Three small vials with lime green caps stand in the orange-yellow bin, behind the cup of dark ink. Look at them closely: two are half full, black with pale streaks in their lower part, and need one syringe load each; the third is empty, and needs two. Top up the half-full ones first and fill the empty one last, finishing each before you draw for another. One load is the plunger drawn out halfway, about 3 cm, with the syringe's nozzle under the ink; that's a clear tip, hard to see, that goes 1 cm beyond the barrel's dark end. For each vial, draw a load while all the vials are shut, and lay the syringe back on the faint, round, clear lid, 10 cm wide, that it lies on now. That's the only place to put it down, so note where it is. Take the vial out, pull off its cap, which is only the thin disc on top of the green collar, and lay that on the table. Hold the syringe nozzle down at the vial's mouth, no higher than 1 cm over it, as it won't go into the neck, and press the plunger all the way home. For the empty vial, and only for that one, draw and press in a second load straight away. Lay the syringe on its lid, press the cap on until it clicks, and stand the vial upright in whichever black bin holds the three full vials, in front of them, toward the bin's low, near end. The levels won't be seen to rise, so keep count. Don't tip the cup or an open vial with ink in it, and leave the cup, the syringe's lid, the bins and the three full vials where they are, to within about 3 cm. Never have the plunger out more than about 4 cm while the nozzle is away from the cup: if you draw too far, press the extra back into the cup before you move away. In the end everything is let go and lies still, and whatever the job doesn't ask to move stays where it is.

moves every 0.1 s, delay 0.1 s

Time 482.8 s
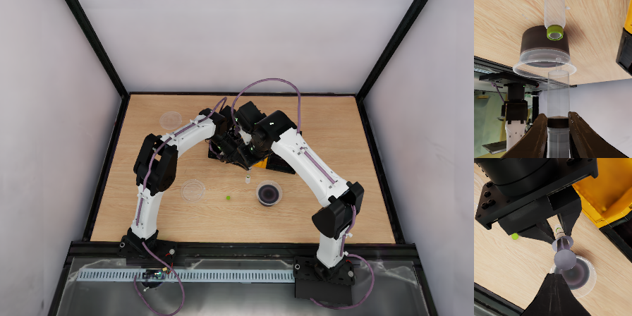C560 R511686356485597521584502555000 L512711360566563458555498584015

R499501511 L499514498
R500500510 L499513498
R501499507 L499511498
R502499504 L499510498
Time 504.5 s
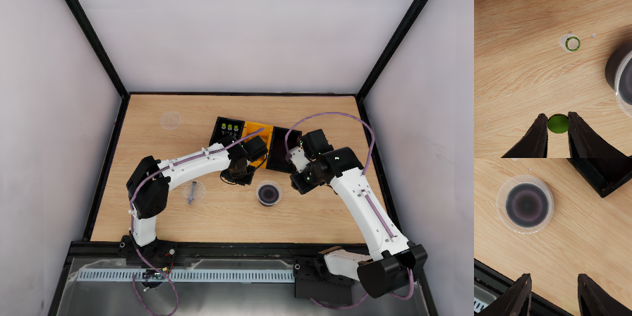C560 R549692337485597521583501556035 L504716350507599510594497467015

L515497524
L515498524
L510500520
L506502517
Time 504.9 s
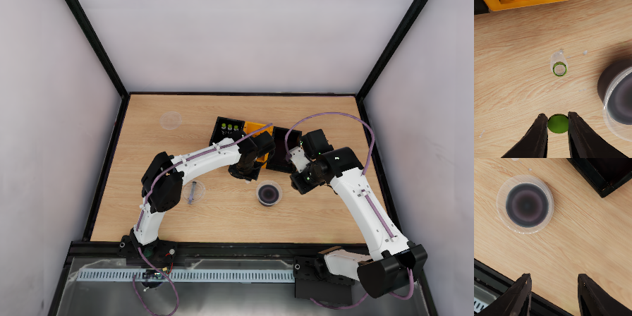C560 R549692337485597521583501556035 L510717355505599509594498467015

L504503515
L502501514
L501503512
L499504511
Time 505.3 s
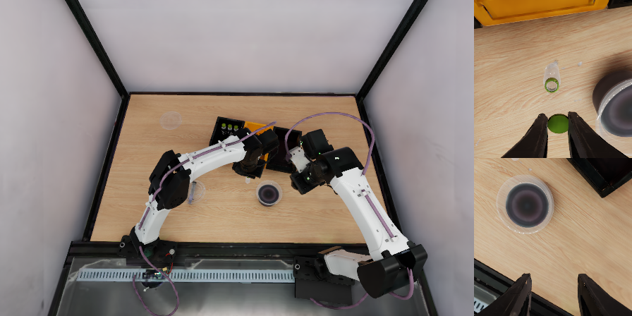C560 R549692337485597521583501556035 L512719357504600509594499467015

L499506510
L500508511
L500506511
L499505510
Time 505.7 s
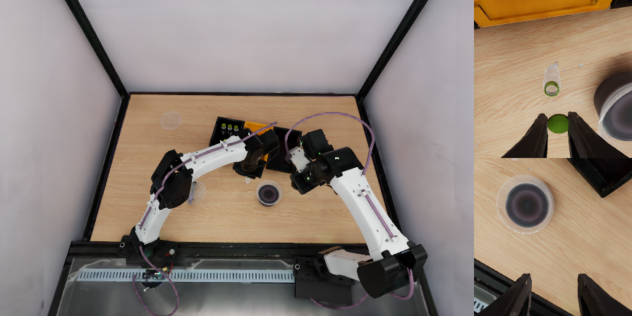C560 R549692337485597521583501556035 L512720357503600508594500467015

L499502510
L499501510
L499501510
L499501510
L499500509
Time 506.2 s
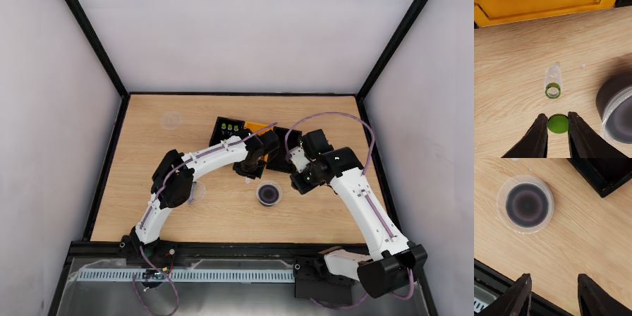C560 R549692337485597521583501556035 L512721358502600507594500467015

L501499506
L502498503
L502498501
hold
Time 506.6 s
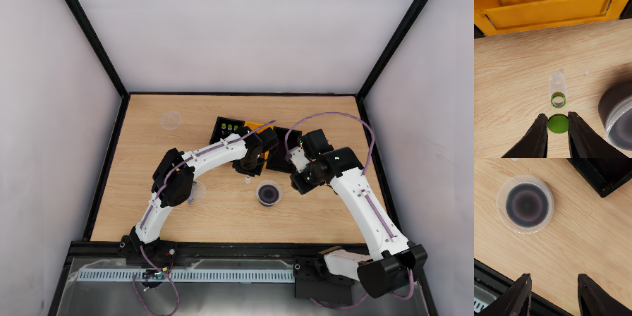C560 R549692337485597521583501556035 L512721360503600508595500468015

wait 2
L500503500
L501506500500500499490
L501509501
L500511501
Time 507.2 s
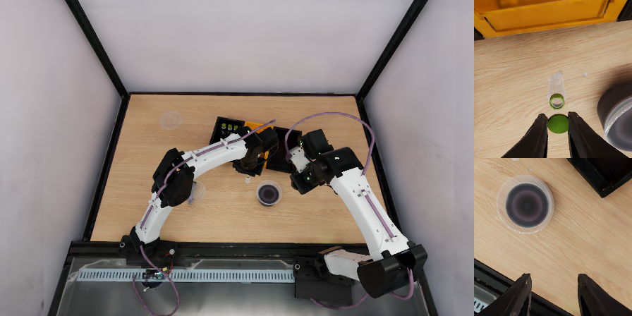C560 R549692337485597521583501556035 L513721361504600509595499468015

L498514500
L497513498
L496511498
L496509498
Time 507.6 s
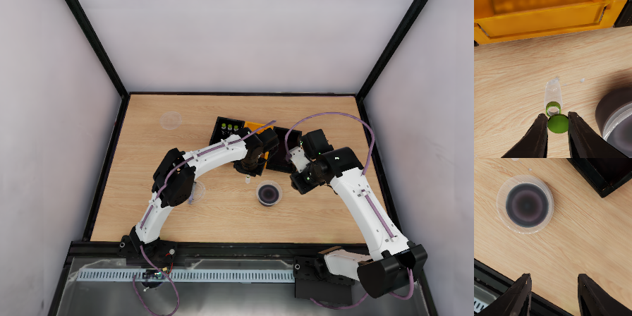C560 R549692337485597521583501556035 L513723361505599509594499467015

L496507498
L495507498
L495507497
L495506497
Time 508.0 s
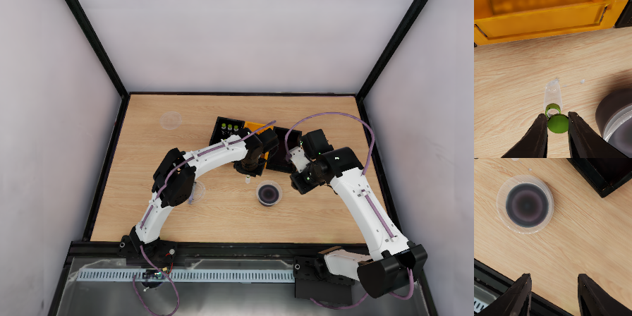C560 R549692337485597521583501556035 L513724361505599509594499467015

L497503498
hold
hold
hold
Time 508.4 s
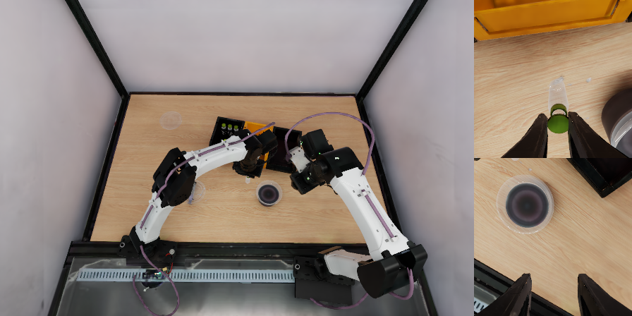C560 R549692337485597521583501556035 L512725360503600508595499468015

hold
L500500499
L500502499
L500503500
L500503500500500501490
L501503500
L500505500
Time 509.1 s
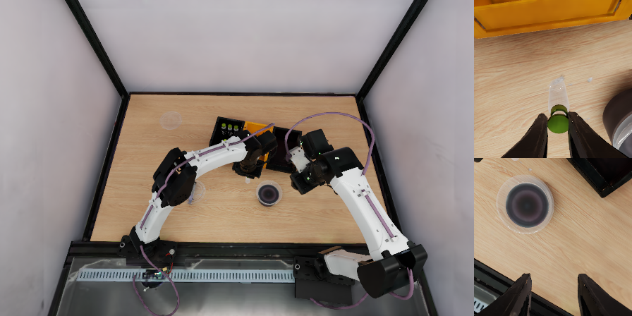C560 R549692337485597521583501556035 L512726360503600508595499468015

L500505500
L500505500
L500503500
L500503500
L500503500
